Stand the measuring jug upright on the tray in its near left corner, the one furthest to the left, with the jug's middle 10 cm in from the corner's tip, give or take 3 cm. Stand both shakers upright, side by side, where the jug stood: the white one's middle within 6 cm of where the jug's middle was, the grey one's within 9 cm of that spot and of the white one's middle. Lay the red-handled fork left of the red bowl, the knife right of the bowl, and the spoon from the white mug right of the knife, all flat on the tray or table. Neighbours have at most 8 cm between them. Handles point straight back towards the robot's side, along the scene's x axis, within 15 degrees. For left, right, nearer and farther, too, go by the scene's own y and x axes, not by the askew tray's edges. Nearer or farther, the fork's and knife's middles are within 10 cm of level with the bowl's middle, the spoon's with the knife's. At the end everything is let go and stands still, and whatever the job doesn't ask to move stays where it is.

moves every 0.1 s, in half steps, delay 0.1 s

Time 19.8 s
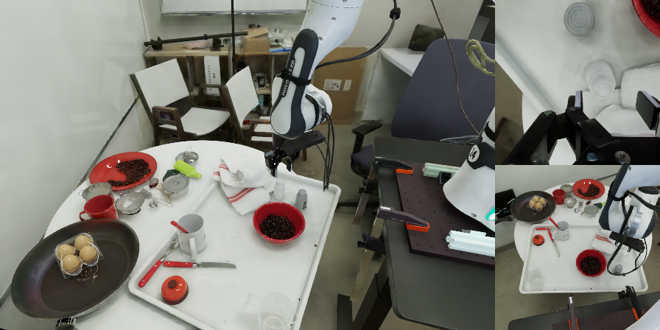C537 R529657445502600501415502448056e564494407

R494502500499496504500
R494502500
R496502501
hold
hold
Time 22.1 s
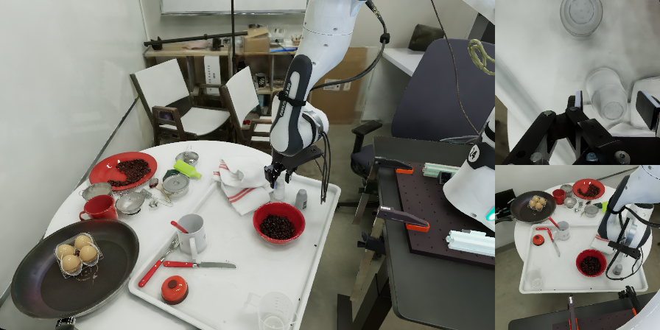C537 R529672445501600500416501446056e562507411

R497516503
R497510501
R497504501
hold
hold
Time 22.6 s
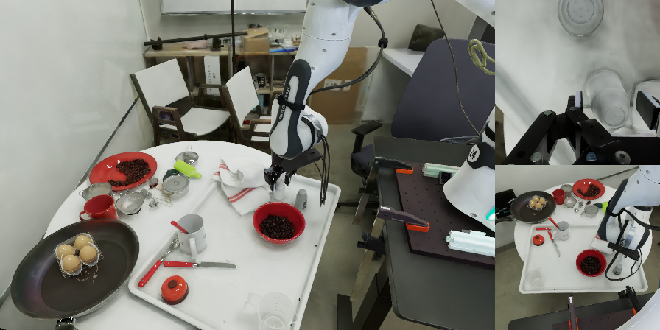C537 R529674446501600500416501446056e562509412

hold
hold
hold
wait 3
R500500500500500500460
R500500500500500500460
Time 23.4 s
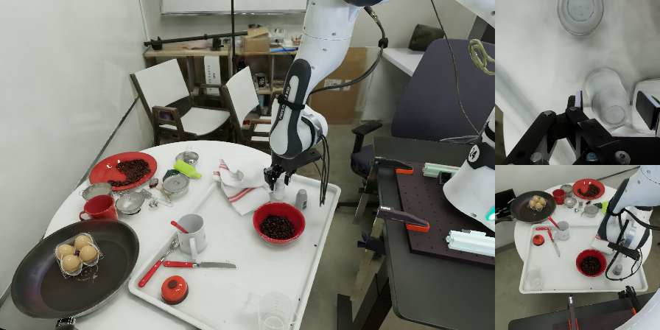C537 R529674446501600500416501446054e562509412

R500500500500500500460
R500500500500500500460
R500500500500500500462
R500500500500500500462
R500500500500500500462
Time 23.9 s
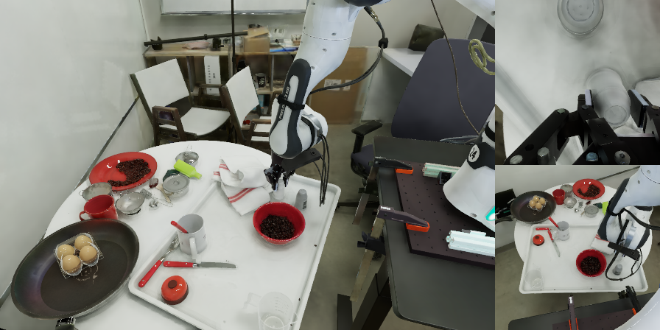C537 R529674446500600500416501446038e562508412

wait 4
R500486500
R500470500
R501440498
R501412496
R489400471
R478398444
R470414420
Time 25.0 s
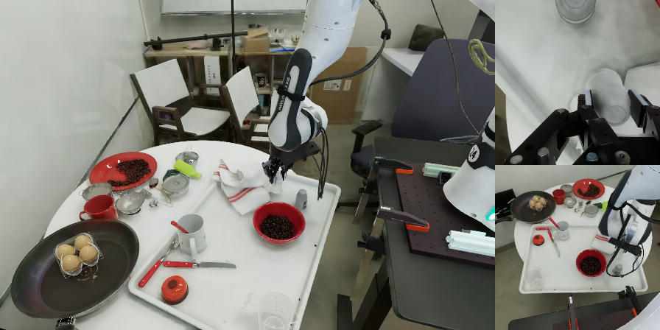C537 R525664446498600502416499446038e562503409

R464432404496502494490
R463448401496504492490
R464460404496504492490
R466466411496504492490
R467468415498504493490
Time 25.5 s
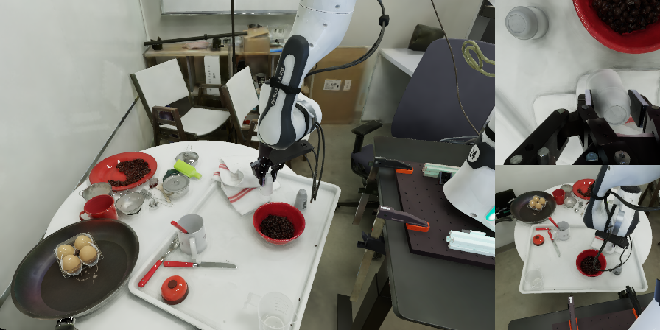C537 R514657430497600501417498444038e558495399

R468470420498506493490
R466470419498506493490
R465470421499506491490
R464470423499504491490
R462470424501504492490
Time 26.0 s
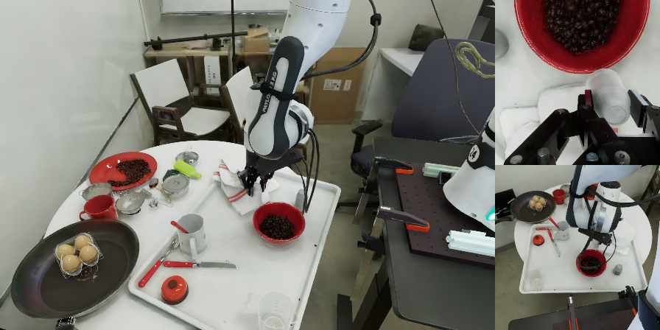C537 R505655415497600500417497445038e554493389

R457470427501504492490
R457472427500506494490
R454474428500506494490
R456478429500506494490
R456482429501506492490
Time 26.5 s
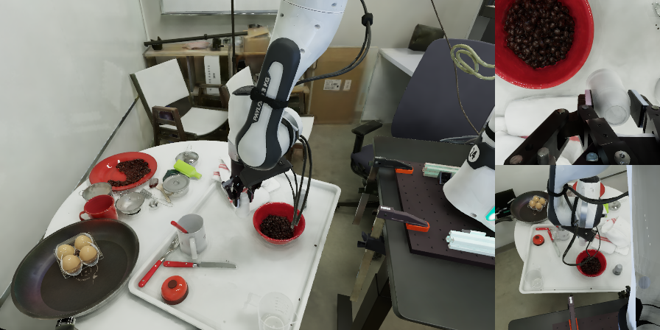C537 R495652401497600499417497444038e551493379

R456492431501504492490
R454504430503504492490
R461530441503504492490
R466554451503506492490
R480576472503506492490
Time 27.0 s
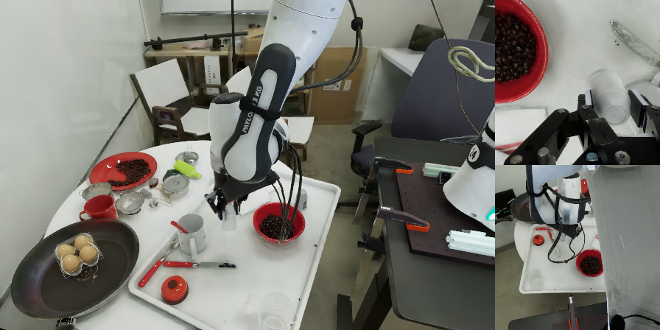C537 R486653387498600499417497444038e549496371

R490584492502506494490
R495572503504504495490
R496562507503504497490
R491550508
R491540508
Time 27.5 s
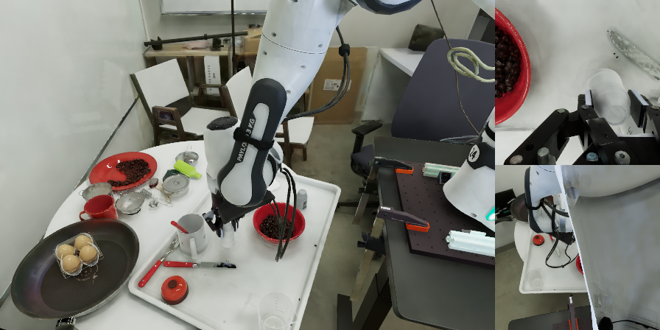C537 R486666385500600499417499444038e545506369

R492534506
R494526506
R494522506
R494520504
R494520504
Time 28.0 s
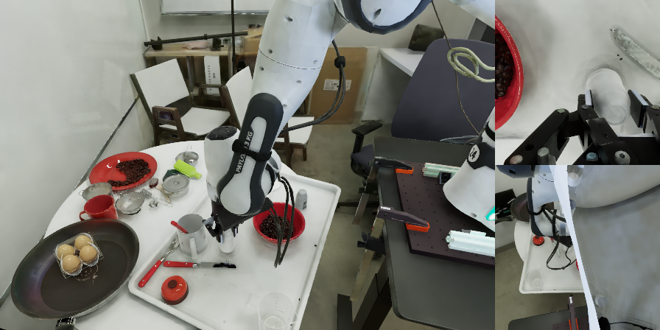C537 R485671386500600499417499444038e544511369

R496522505
R496520505
R496514505
R496508505
R497502503
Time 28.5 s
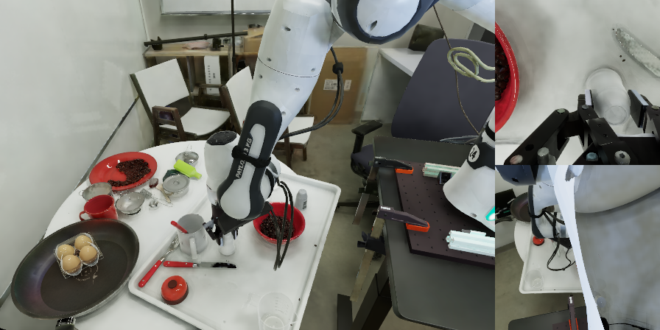C537 R485674386500600499417500444038e544514369

R497500503
hold
hold
hold
hold
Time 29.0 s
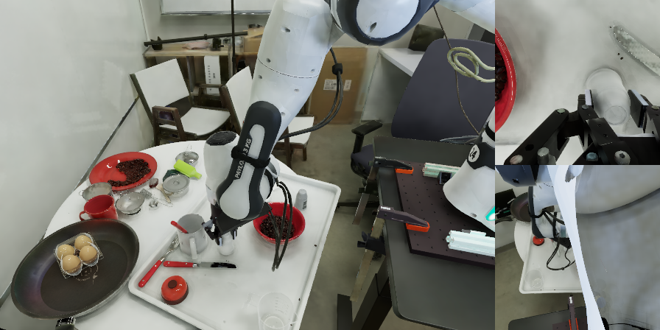C537 R484673386500600499416499446038e544514369

hold
hold
hold
hold
hold
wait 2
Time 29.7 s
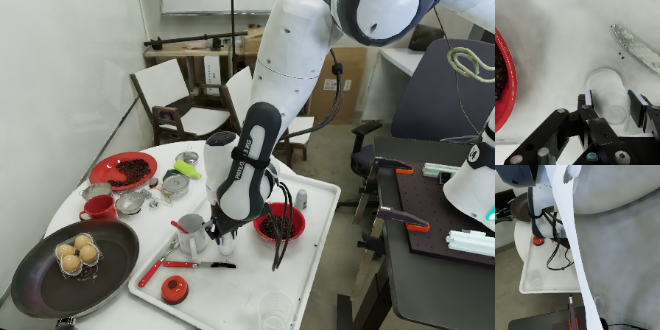C537 R484674386500600500416500446038e543514369

hold
hold
R500500500501500498518
R500500500500500500518
R501500498498500499518
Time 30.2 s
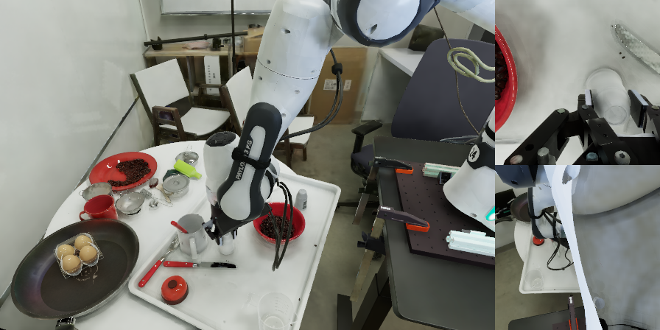C537 R484674386500600501416500446043e543514369

R501500498498500499512
hold
hold
R501470498
R501440498
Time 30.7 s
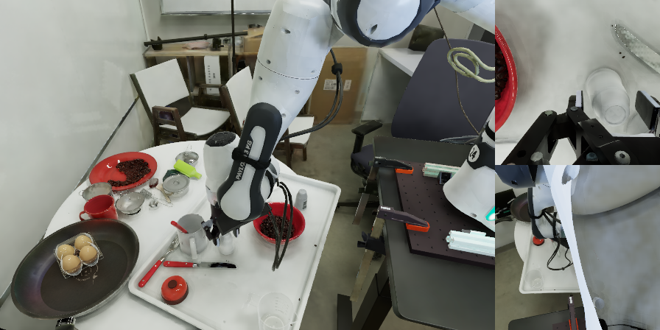C537 R484673386500600501416500446055e544513369

R518418510
R541400524
R570412538
R588428546
R597448549
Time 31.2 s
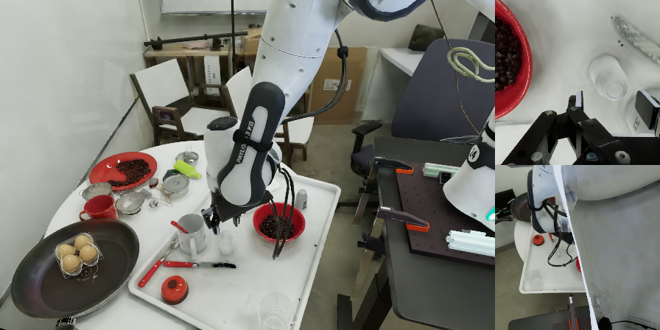C537 R487663391500600501415500447055e546505371

R597460549
R592468547
R589470544
R585470543
R583468542
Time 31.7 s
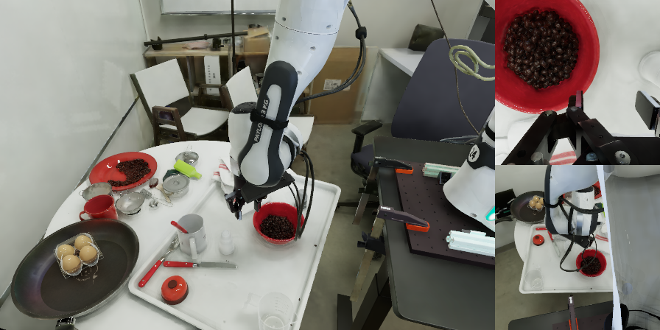C537 R503661402502600501415502448055e549498379

R581468542
R578468543
R578468543
R578468545
R578468545
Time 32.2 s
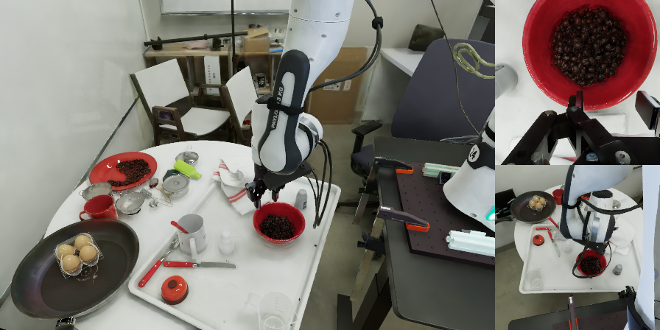C537 R517660412502600500415502448055e554494389

R578468545
R576468544
R576470544501496504500
R576470544501496504500
R573472541501496504500
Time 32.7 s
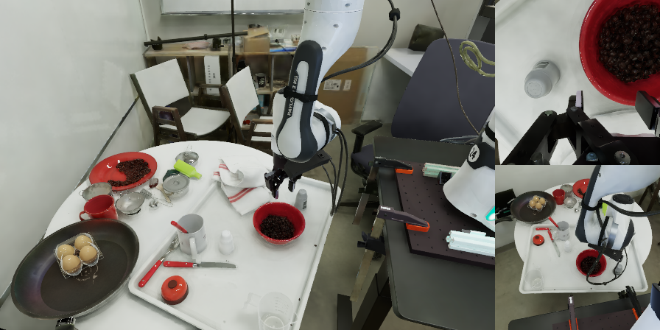C537 R531658422502600500415502448055e559492398

R553474526501496504500
R545474523501494504500
R538476519500494506500
R536478518500494506500
R532478517500496506500
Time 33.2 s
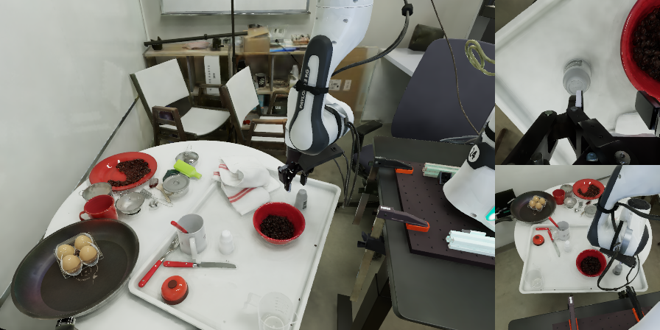C537 R540658428502600500415502448055e564491405

R528482516501496504500
R522484511501496504500
R516484508501496504500
R517486506501494504500
R516488508501494504500
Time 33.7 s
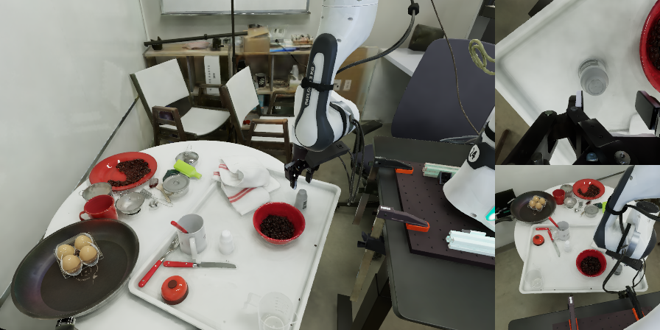C537 R544658431502600499415502448055e567491408

R516490508501496504500
R513490506501496504500
R509490503503496505500
R504490499503496505500
R503490497503496505500
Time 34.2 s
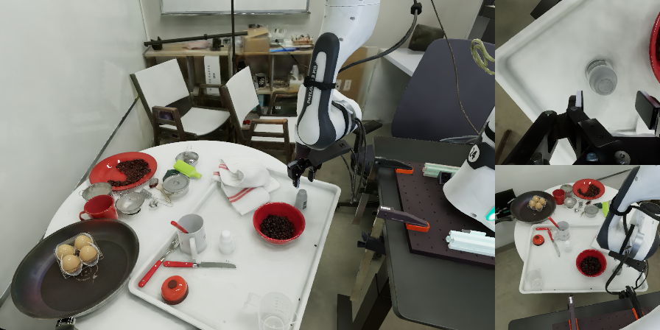C537 R546658433502600499415502448055e568491410

R503490497501494504500
R503490497501496504500
R503490499
R503492499
R502492501
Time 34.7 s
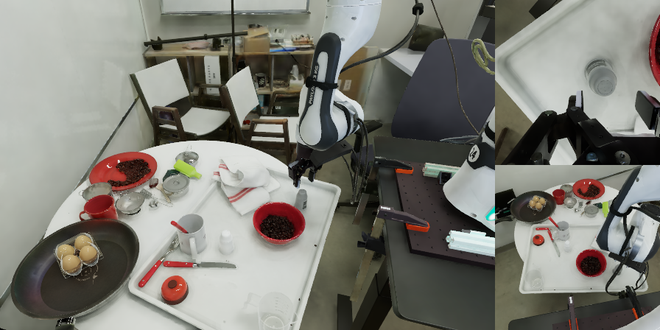C537 R547658432501600500415500447055e569491410

R500492500
R498492499
R498494499
hold
hold
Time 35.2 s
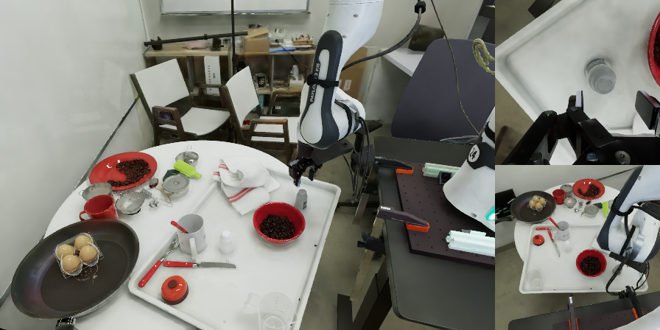C537 R546657433500600500416500446055e569490411

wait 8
R501530498
R501550498
R500558500
R495566503
R492564506
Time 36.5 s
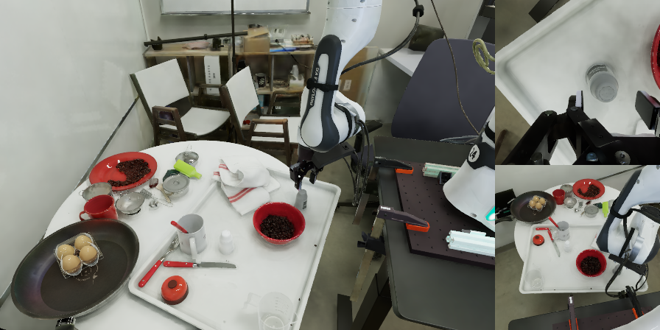C537 R548661431501600498416500446055e568493412

R489560509
R489554509
R488544511505500504500
R488538511505500504500
R489534509505500504500
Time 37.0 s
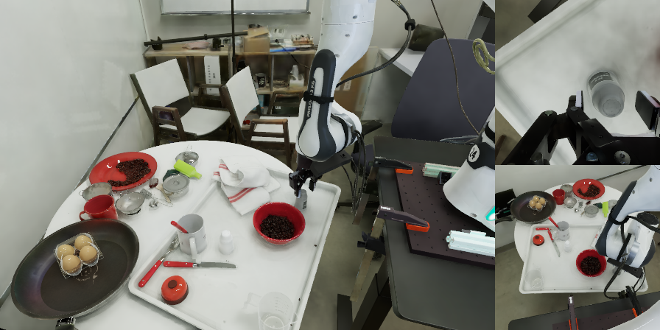C537 R548668431502600498415501447055e567500413

R489534509505500504500
R491534510505500504500
R491536510505500504500
R491530508505498504500
R491524508505498504500
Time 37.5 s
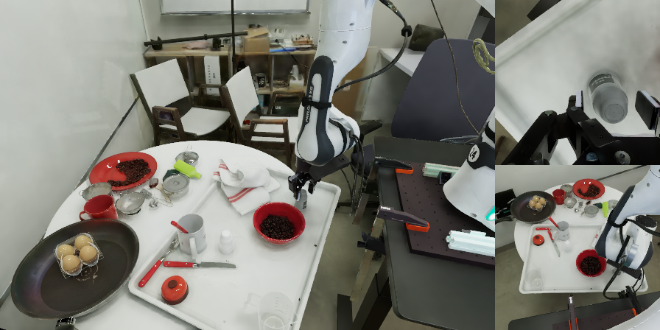C537 R548671431502600498415501447055e566503414

R491518508505498504500
R491516508505498504500
R491514508505498504500
R492514506
R495510503
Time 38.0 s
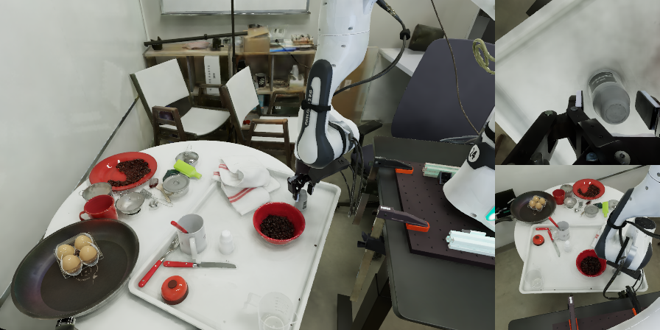C537 R547673432501600499415501447055e565505414

R496506501
hold
hold
hold
hold
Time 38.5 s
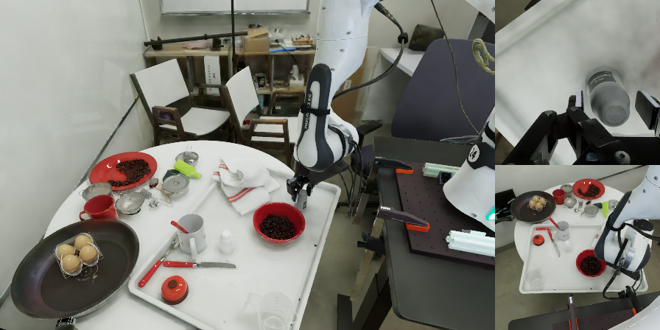C537 R546674432500600500416500446055e565506414

R502496501
R502496501
R502496501
R502496501
R502496501
R502496501
R502496501500500500460
R502496501500500500460
R502496501500500500460
R503496499500500500460
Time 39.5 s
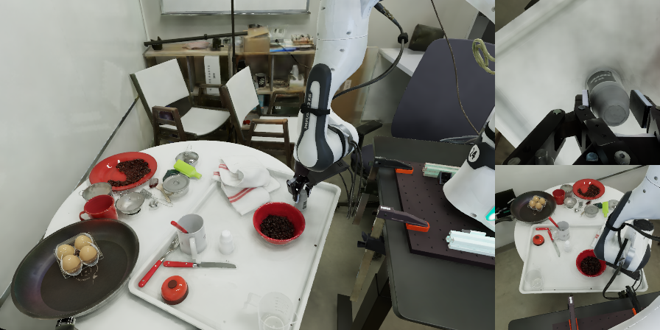C537 R546674432500600500416500446036e565506414

R504498499500500500464
R504498499500500500465
R504498499500500500465
R503498499500500500465
hold
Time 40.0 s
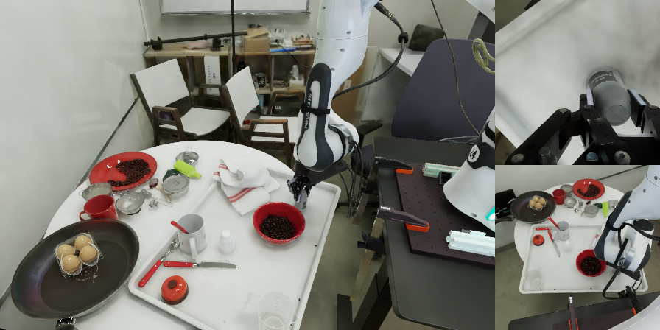C537 R546674432501600500416501446035e565505414

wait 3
R500484500
R500470500
R500442500
R500418500
R485402489498508499490
R472392478496516499490
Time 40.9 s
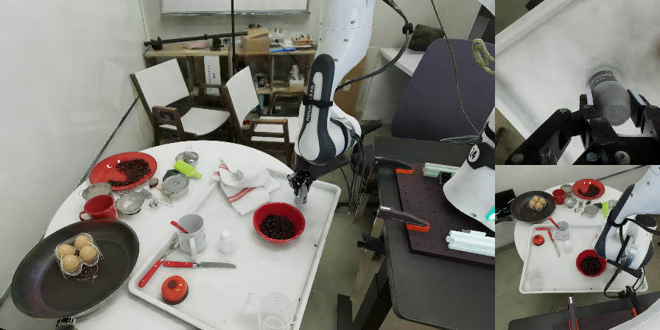C537 R545665433499600502416500446035e566498412

R449410462495528496490
R431432448495538496490
R419458439495542496490
R415478438497544497490
R415494444497544497490
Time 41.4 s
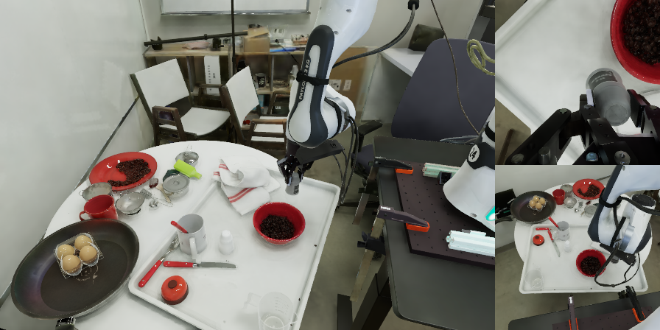C537 R534652427498600501408499461035e565487402

R415502453497544497490
R413506458497546497490
R410510460497546497490
R408514459497546497490
R406518458497546497490
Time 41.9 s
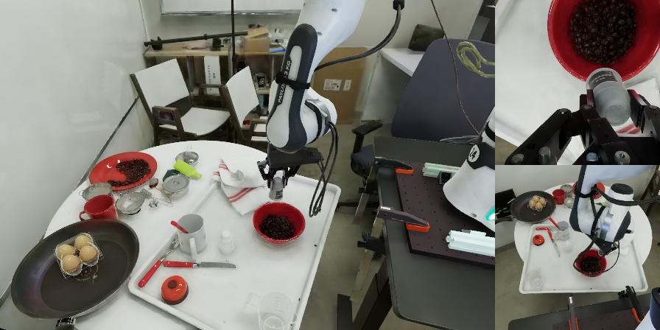C537 R520650418499600501401499485035e558487390

R405522456497546497490
R405524456497546497490
R405526456497546497490
R405528456497544497490
R403534455497544497490
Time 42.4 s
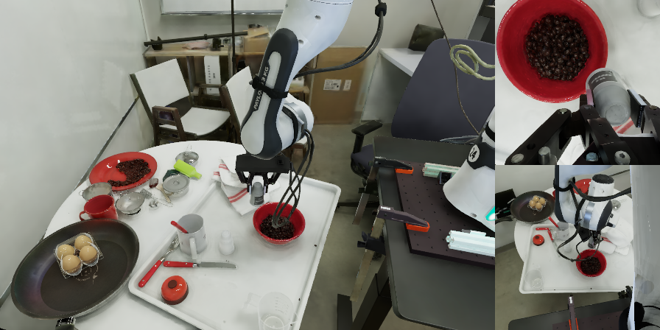C537 R504650411499600501400499509035e552490378

R403538455497544497490
R408550455497542497490
R411562456496542499490
R429582466496532499490
R449592475497524497490
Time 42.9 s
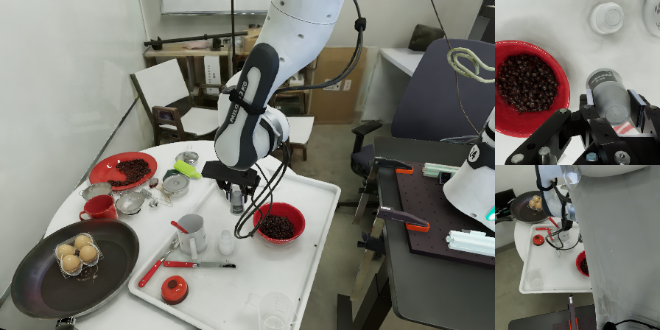C537 R490654404499600501405499531035e548498370

R467588485497516497490
R476582490497512497490
R480570489496510499490
R481562487496508499490
R484554486496506499490
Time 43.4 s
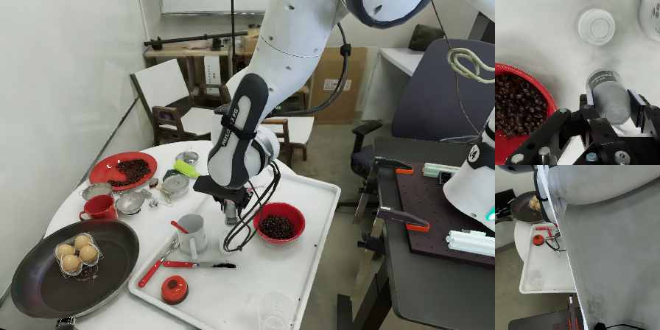C537 R487665404500600502407500536035e545508369

R484546486496506499490
R486542485496506501490
R488540485496508501490
R488540485496508501490
R488542485496508501490
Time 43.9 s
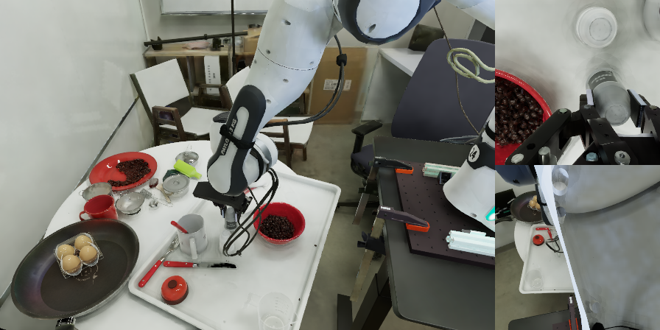C537 R487669404500600502407500536035e544512369

R488538485496506501490
R488534485496506501490
R488528485496506501490
R488524485496506501490
R489522484496508501490
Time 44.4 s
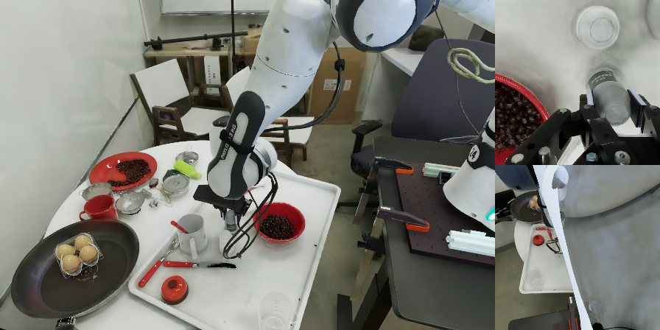C537 R487671404501600502406500535035e543515369

R490522484496508501490
R492520485496506501490
R494516485
R497510491
R497502495
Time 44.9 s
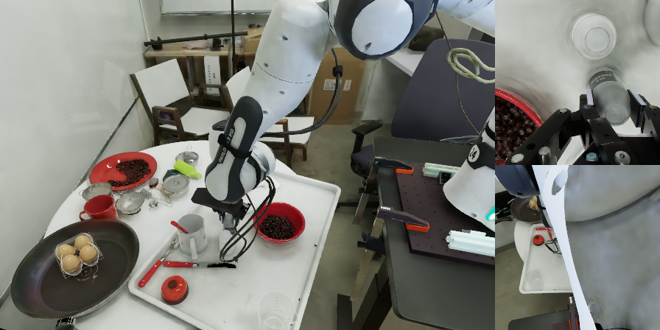C537 R486674402500600500408500538035e543517368

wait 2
R504498501
R504498501
R504498501
R504498501
R504498501
R504498501
R504498501
R504498501501500498519
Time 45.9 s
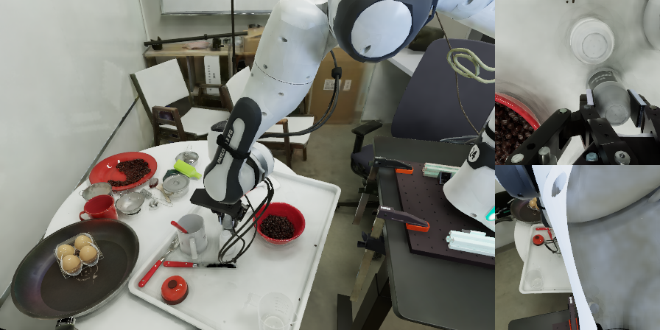C537 R485674402500600500408500538035e543517368

R504496501501500498519
R504496501500500500519
R502496501500500500513
R502496501
R502496501
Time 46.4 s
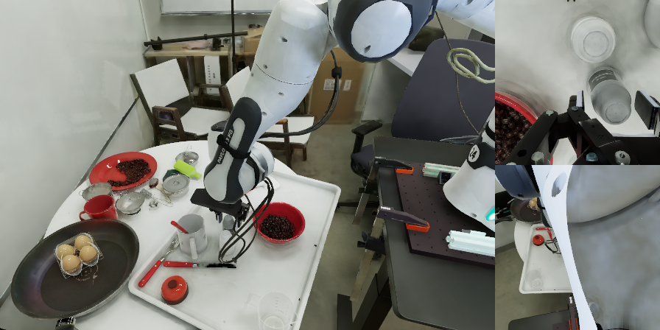C537 R485674402500600500408500539053e543517369

R500464500
R500430500
R489418494485500508500
R481418487470500515500
R476432484455500521500
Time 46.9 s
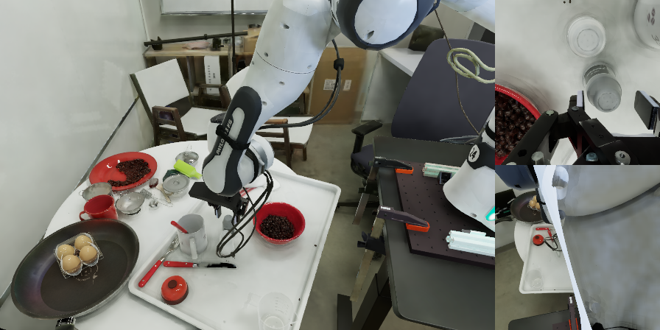C537 R484666402498600497408499540053e545512373

R473444487449500525500
R468452494447502527500
R465456492447502527500
R460460487449500527500
R452464486448500529500
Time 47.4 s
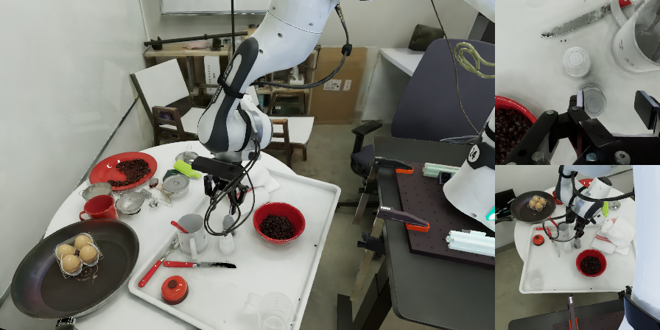C537 R480658400484593465409500542053e551505392

R447468487450502530500
R444474490450504530500
R443480494450504530500
R442486496450504530500
R442488498448506529500
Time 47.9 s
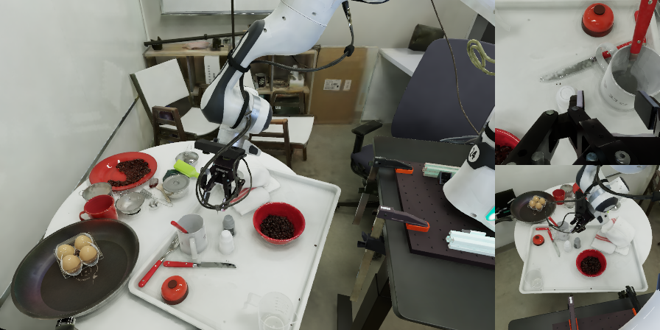C537 R474650395472574438409501542053e559509407

R440490497448506529500
R438492496450508530500
R440496497455508527500
R448502499465508524500
R453508501473506518500
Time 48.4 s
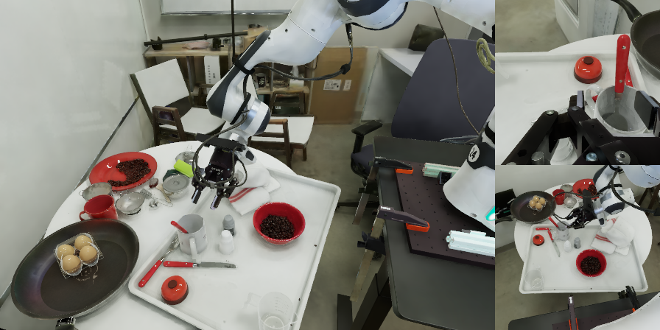C537 R467645392463547420410502543053e563522415

R460512501480506515500
R462512500485506512500
R466512501488506511500
R470512503489506509500
R472512503489506509500
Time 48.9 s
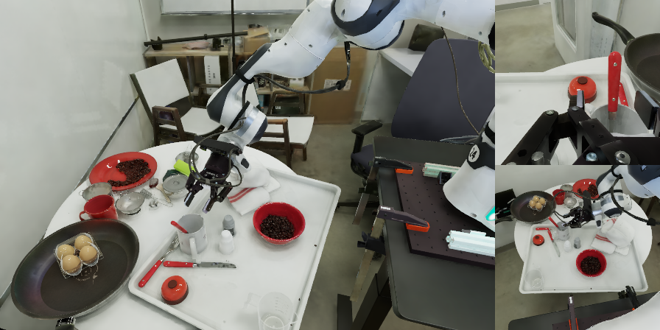C537 R463645389460537416410501543053e563530416

R477514507491506508500
R482514511494506504500
R485514514497506503500
R489512515497506503500
R489512515499506504500
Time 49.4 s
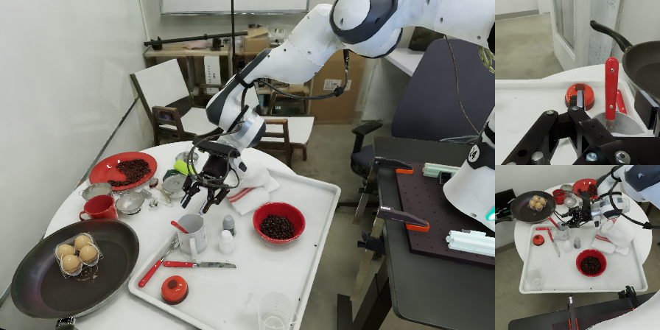C537 R461645387459534415410501544053e563534415

R491512516499506502500
R491512514
R495508509
R498506506
R499502504
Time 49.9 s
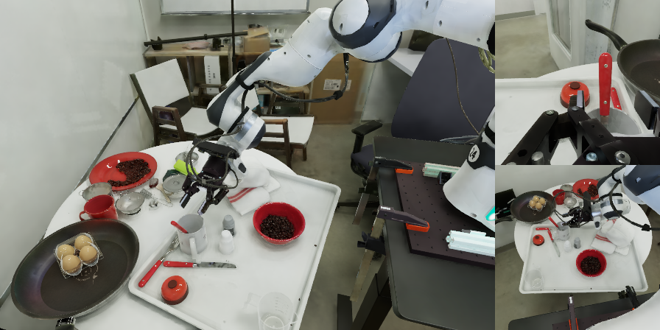C537 R460647389457533416411500546053e564536415

hold
hold
hold
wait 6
R491508482498492499500
R483516469497486501500
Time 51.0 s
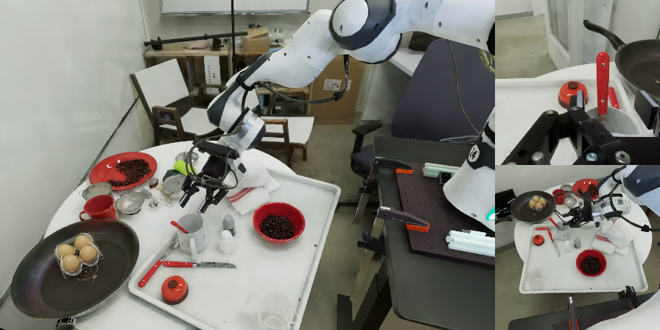C537 R459646389456532416411500546053e563538414

R480520466497484501500
R478530463498486499500
R480532466499488496500
R484530472499490496500
R487526477502492494500
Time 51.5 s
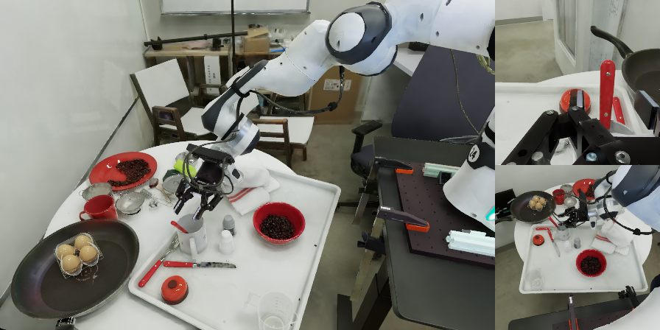C537 R456648383461529413408498540053e561543410

R490520486502494494500e486532466
R492516487502496494500
R494514487500496494500
R490514484500498494500
R491514482
